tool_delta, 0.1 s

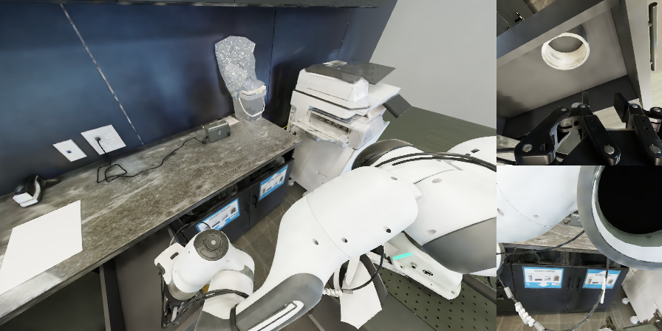R -243 628 44, -49 85 -21, 22 -11 -97, 38. Camera 637, 0 70 71, 100 0 0

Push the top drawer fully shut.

R526507492500499500517
